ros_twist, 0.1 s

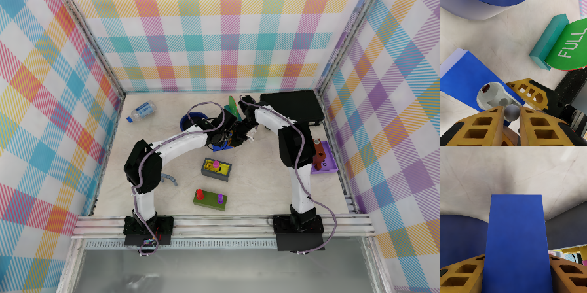R 373 -29 86, -12 63 -76, -98 -18 1, 40. L 366 -4 143, 55 -15 -82, 70 -45 55, 13. Camera -172 1 967, 50 1 -87, -1 -100 -1

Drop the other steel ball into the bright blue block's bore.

right_twist: {linear: {x: 0.000, y: 0.000, z: 0.000}, angular: {x: 0.00, y: 0.00, z: 0.00}}
right_gripper: {position: 0.000}
left_twist: {linear: {x: -0.003, y: -0.002, z: -0.030}, angular: {x: 0.00, y: -0.01, z: -0.04}}
left_gripper: {position: 0.000}
